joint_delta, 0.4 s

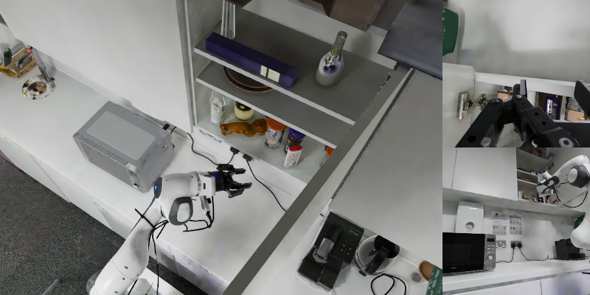R joints -23 -27 12 -99 -30 133 33, 531 -129 664, 74 -57 -36, 59 81 -8, 59. Camera -42 -391 1862, 45 29 -85, 56 -83 1

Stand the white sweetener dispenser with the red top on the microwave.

R418624574694355529620501
